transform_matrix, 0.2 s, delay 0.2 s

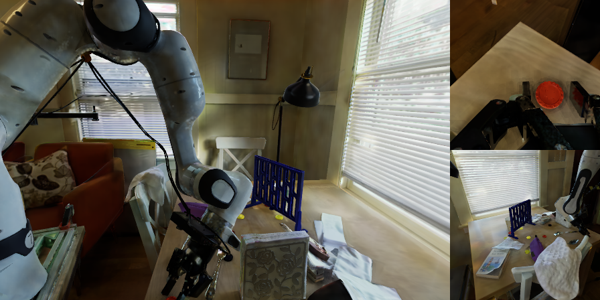R 327 -72 16, -66 -24 -71, -35 94 0, 48. Camera 271 -519 484, 38 90 -22, 92 -39 1
matrix: -0.668 -0.346 -0.659 0.327 -0.245 0.938 -0.245 -0.072 0.703 -0.002 -0.712 0.016; gripper: 0.048

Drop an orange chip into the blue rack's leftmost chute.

matrix: -0.664 -0.347 -0.662 0.325 -0.248 0.938 -0.243 -0.071 0.705 0.003 -0.709 0.016; gripper: 0.044
